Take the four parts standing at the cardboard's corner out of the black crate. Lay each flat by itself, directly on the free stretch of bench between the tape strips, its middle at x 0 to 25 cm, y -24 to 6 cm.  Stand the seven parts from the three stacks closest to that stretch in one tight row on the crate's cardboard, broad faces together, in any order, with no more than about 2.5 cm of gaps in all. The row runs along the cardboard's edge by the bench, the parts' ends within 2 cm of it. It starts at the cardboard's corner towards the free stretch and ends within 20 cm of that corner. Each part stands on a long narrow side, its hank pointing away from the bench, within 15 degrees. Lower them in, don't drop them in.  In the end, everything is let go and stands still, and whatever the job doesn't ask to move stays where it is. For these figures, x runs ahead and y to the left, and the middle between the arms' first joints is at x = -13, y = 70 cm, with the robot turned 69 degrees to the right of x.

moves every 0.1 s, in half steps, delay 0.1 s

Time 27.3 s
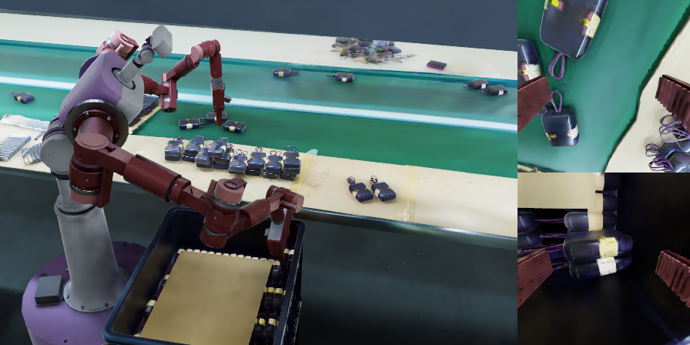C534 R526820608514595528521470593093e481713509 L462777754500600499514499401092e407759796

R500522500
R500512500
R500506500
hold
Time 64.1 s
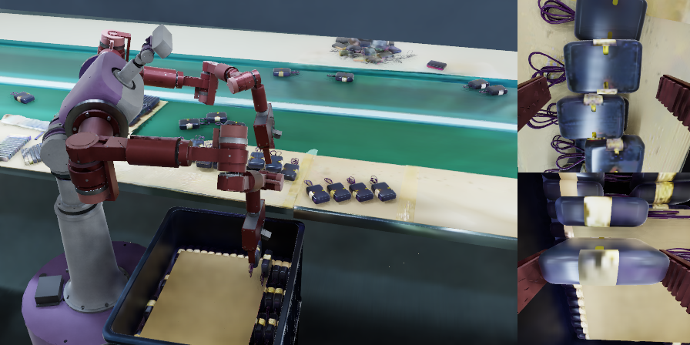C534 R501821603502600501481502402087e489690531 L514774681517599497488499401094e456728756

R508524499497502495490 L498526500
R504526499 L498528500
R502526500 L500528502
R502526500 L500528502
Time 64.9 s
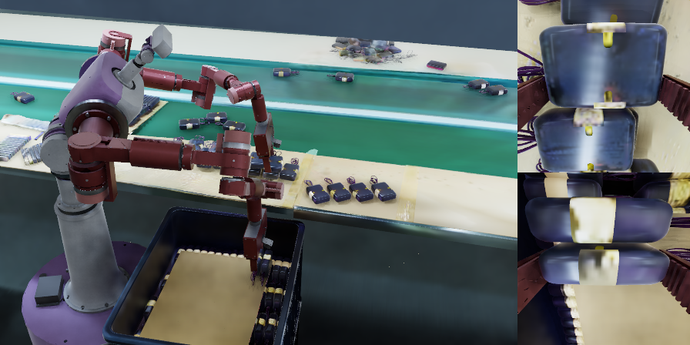C534 R503830603504600500480501402087e490696535 L514784681517599497488499401094e454732757

R502500500 L500502500500500500460
R502500500498500500514 L500502500500500500460
R502500500498500500506 L500502500500500500460
L500500500500500500460
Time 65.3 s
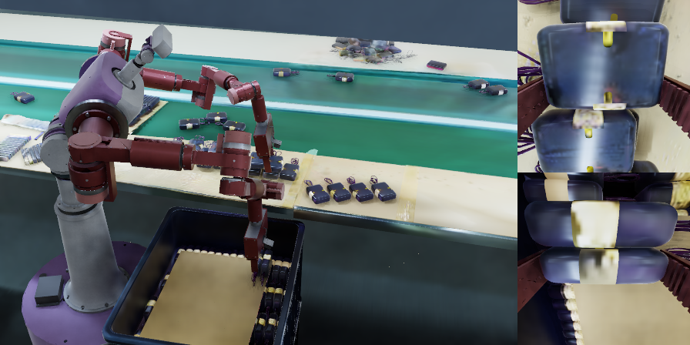C534 R503831603504600500480500402092e490696535 L514784681517598497488499401087e454733757

hold
hold
hold
R500490502 L498492500
R502482502 L498484498
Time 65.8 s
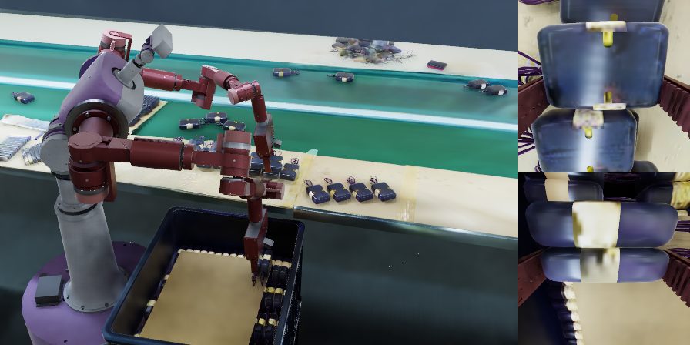C534 R503830603504600499480500402093e490695535 L514784681517598497488499401087e454732757

R504448501 L498470498
R502414502 L499456496
R502384502 L497450477499510496490
R500364502502498498500 L495450463499522492490
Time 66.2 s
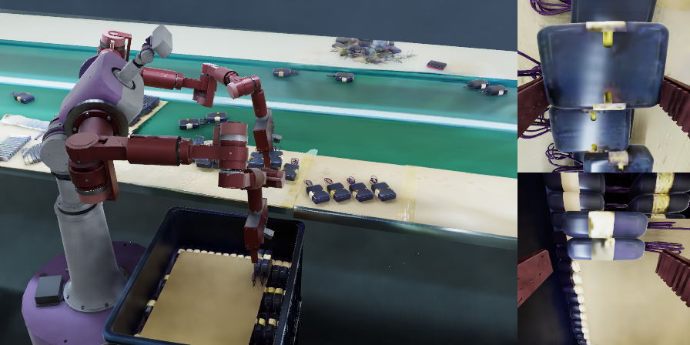C534 R503817604504600499481500402093e488687532 L514778681517598497487500401087e455730757

R495362503511482496500 L490454442495546481490
R491364505517466494500 L487456423488568472490
R489374504526446488500 L483468412482578469490
R487386508535430481500 L481482412478582470490
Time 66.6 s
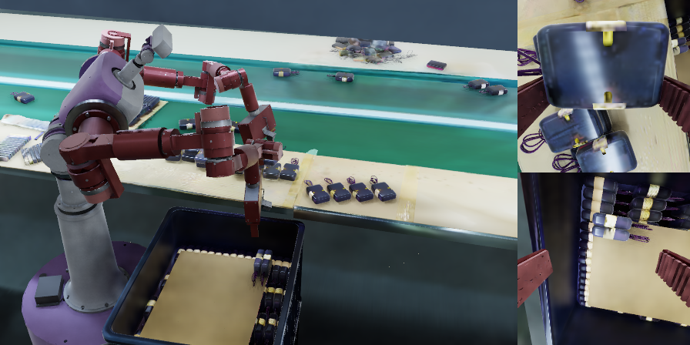C534 R501788605506599510503510401093e481672518 L511768666529594481447499415087e455729758

R488400512538428475500 L479494410473582476490
R491410519537426469500 L479498410470582481490
R492426525534428461500 L475498407466582487490
R492436527535432455500 L474498405463580492490e492546460
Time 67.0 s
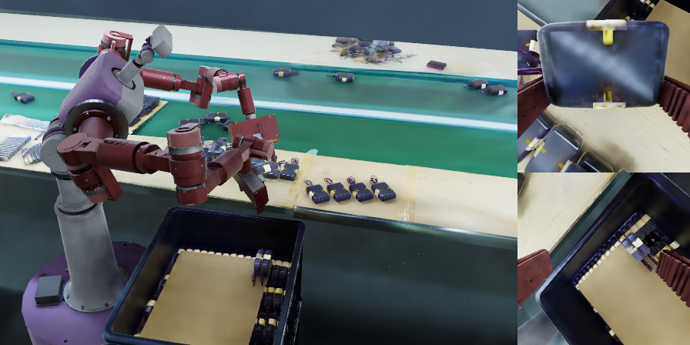C534 R499767609511590542561527426093e468673494 L507766646520581445406500466087e451736761

R496450526534438450500 L476498418468572499490e503534436
R500462524532442448500 L474498427471564504490
R503476521525458457500 L485494453481540503490
R506486515517474470500 L493494477491518505490
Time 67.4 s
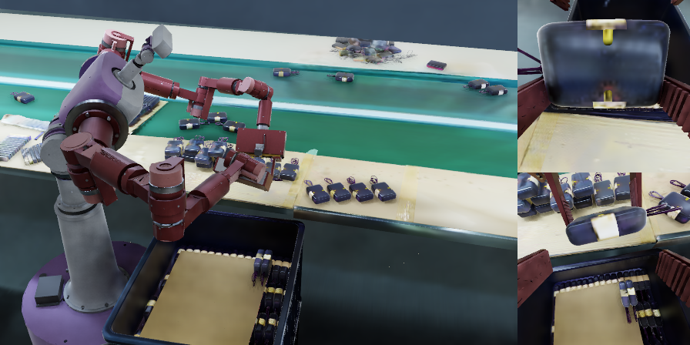C534 R498757615515571569595509470093e458683479 L502766630487565425401500517087e451742750

R503494509508486485500 L498494490496508501490
L500496498
hold
hold
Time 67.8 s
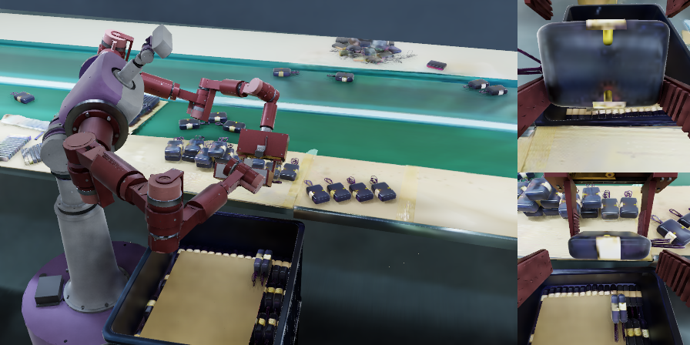C534 R498755617515565574598501479093e457688477 L502765628482563424403499522087e452741746

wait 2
R503500505
R507500507
R508506511
R510512518498502500500
R505516519
R503520519
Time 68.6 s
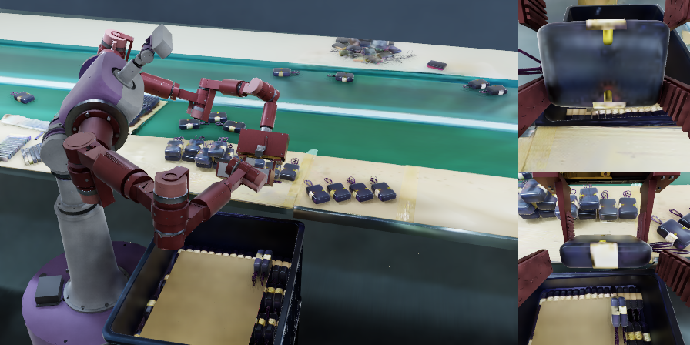C534 R500757620516565574597502478093e459688480 L502765628482563424403499522087e452741746

R503518519
R501516518
R502510512e512490514
R501506506e509488509
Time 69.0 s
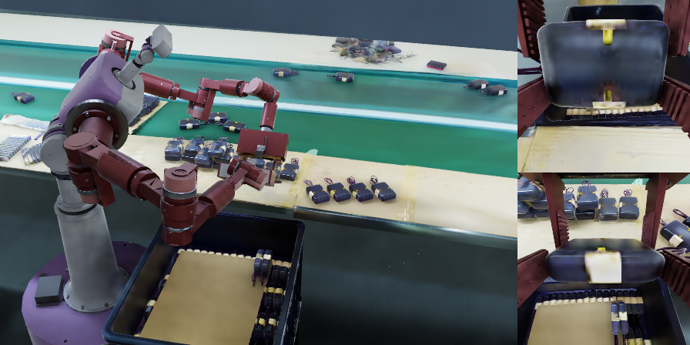C534 R501760623516566574598501478093e463688483 L502765628482563424403499522087e452741746

R499502504500500500460
R500502502500500502460
R500502500500500502460
R500500500500500500460
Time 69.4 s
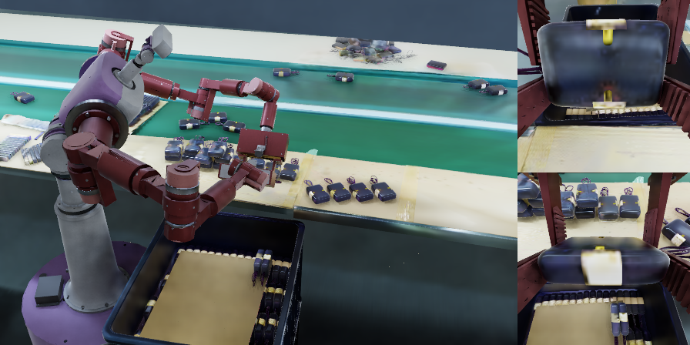C534 R501761624516566574598501478087e464687484 L502765628482563424403499522087e452741746

R500500500500500500460
hold
L500500502500500500514
L501500504500500500507
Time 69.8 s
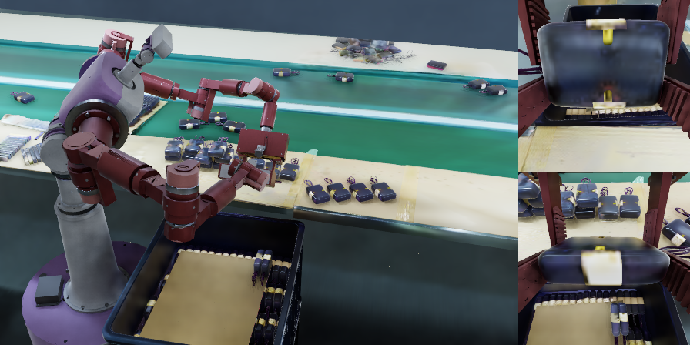C534 R501761624516566574598502478087e464687484 L502765628482563424403499522088e452741746

R500498498 L504492513
R501496494 L507486521
R496498485494510513490 L507482533502494498500
R489500476488520525490 L508480542506488499500
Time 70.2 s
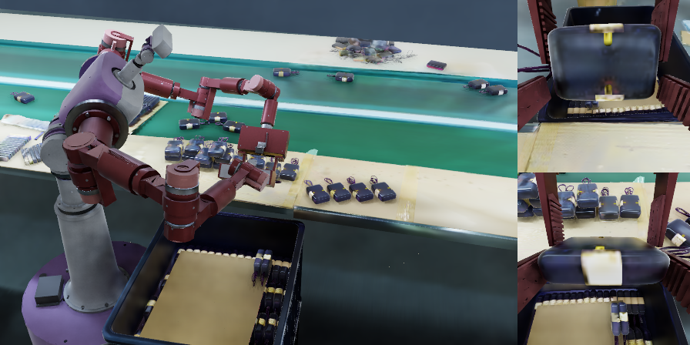C534 R501761623515567573597504476087e464685485 L502763631483563424402500522094e452740749

R488504470481536536490 L504488565518468499500
R489508466473550548490 L499494587529448498500
R491540466469554548490 L496500607538434500500
R491570466467560546490 L495504617544424505500
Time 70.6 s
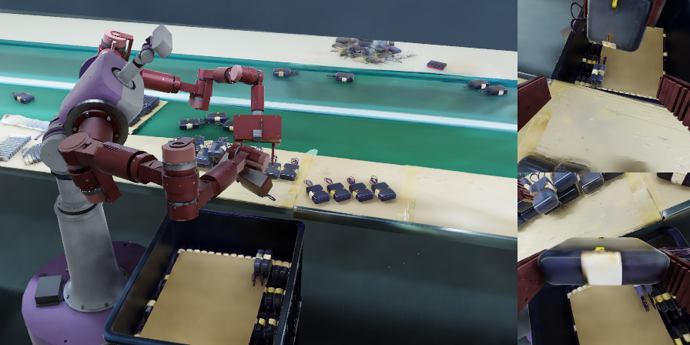C534 R498764616512582556579526444087e467675491 L502760646504575434400497491094e450737763

R487604464466564541490e549460592 L494504608541422510500e506458527
R485626465464566537490e557482606 L493506598540422518500e517460492
R487626468461566531490 L491520586535424525500
R486620472460568524490 L490528577532424529500
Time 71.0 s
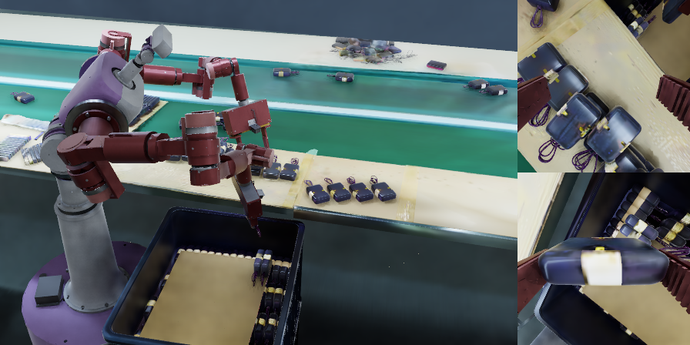C534 R496786608506596526529524407087e477669511 L501763669523593471425498434094e451728768

R490606482465562517490 L492532566525426534500
R491594491470554512490 L492530553519428535500
R494580497481532507490 L492528541512446528500
R496570501490512502490 L493526531507464519500
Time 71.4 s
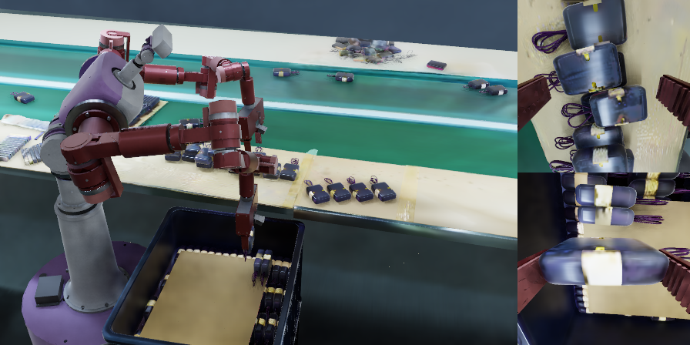C534 R495808605500600501484501401087e486675533 L499769683507600497471499404094e455724762

R498556500496504501490 L498522524502480510500
R498542500e507538505 L502516516499494504500
R498528500 L501510508
R498518500 L500508502
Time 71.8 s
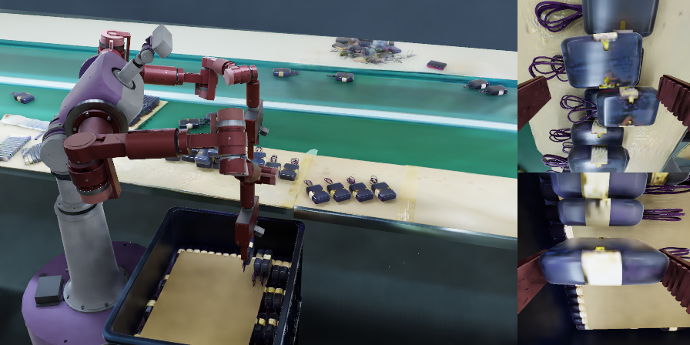C534 R494819604499600497480497402087e489683539 L499773687500600499483499401094e455725762

R500508500 L500504500
hold
hold
hold
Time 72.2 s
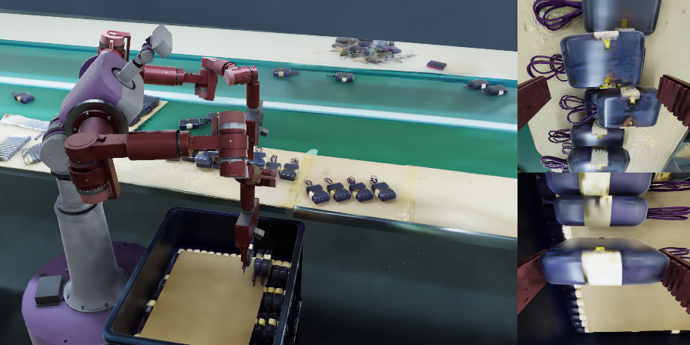C534 R495821604499600497480497402087e489685539 L498774687500600499484499401094e455726762

R502502498 L500504500
R505506497 L498508500
R505516497502500498490 L498516498502496500500
R504522499 L500524498
R502524498500498500490 L498528500
R502526500 L498528500500498500500
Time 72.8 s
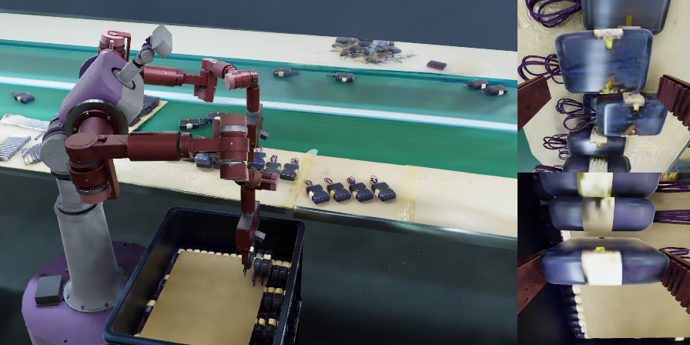C534 R496824604500600498481498402087e490687539 L498778687499600500485500401094e454727762

R502526498 L500528500
R502524498 L500528500
R504518499 L500520502
R504510499 L500510502
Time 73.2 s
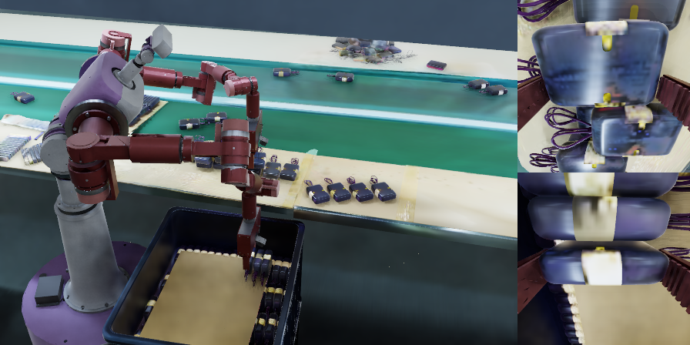C534 R496829604499600498481498402087e490691540 L498783687499600500486500401094e453730762

R502504498 L500504500500500500460
L500502500500500500460
R502500500500500500514 L500502500500500500460
R502500500500500500506 L500502500500500500460
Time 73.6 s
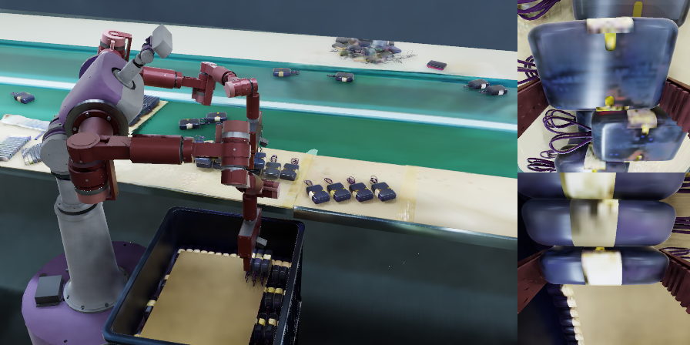C534 R497830604499600498481498402088e490692540 L498784687499600500486500401087e453731762

L500500500500500500460
hold
hold
hold
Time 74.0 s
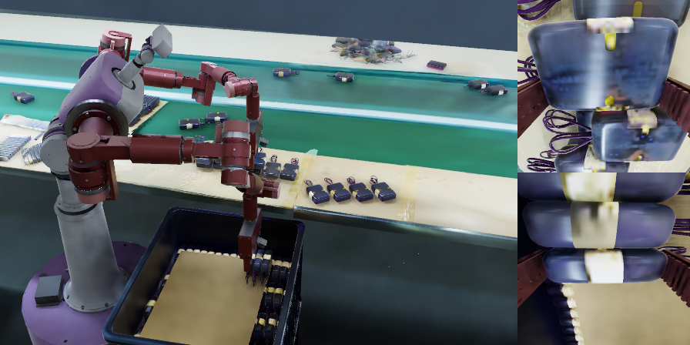C534 R497830604500600498481498402093e490691540 L498784687500600500486500401087e453730762

R502492502 L500492498
R502482502 L498484498
R500448502 L501468496
R502414502 L501456496
R504384503502498498500 L501452478499510496490
R502364502 L504452462497520491490
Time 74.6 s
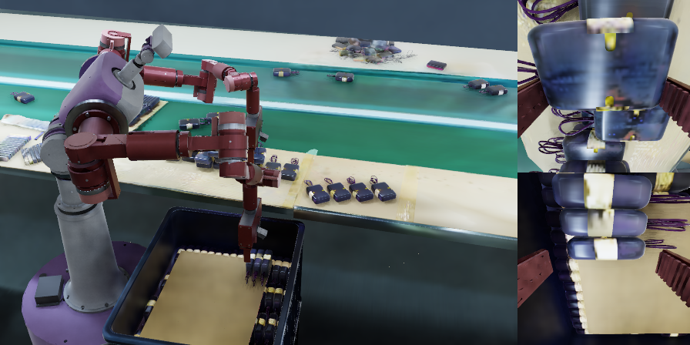C534 R497817604500600498482498402093e488683537 L498778686500600500485500401087e454727761

R504362501509484495500 L508452434493546481490
R502366502519466495500 L511454411488568472490
R502376502530446486500e448460377 L508470402482576471490
R501386504537430479500 L508482402476582472490
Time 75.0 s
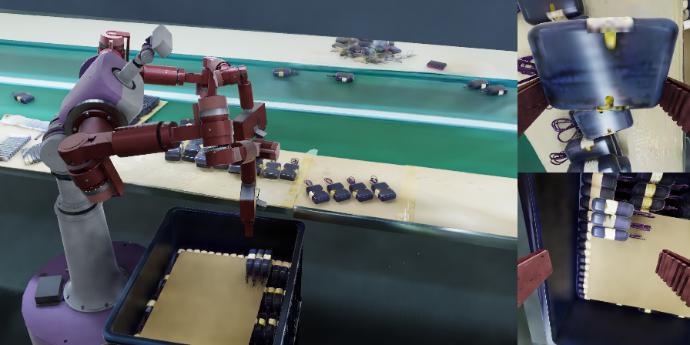C534 R497788605502600509503509400093e481668522 L500768670514598489446498416087e456724757

R502398510540428474500 L505492398471582477490
R504410517539428467500 L501498395468582481490e488546488
R505424523538430459500 L501498395466582487490e490546474
R504436527537434453500 L499500397464580495490
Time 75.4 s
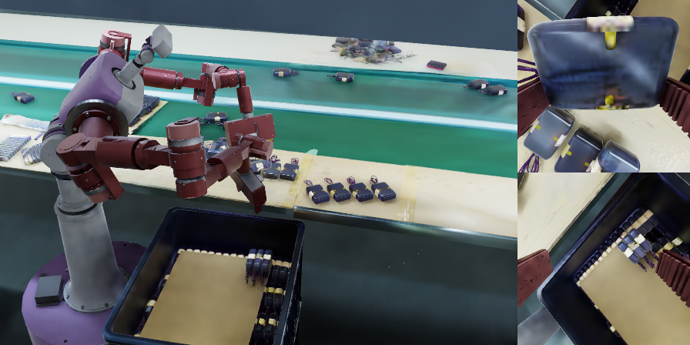C534 R497767609509590542561528426093e468670495 L501766648513590458406498467087e455730755

R504450525534438448500 L499500409468572499490
R504460525534442446500 L500498421471564504490
R507474521527460457500 L499496451483538506490
R506488515517476468500 L500494476491516503490
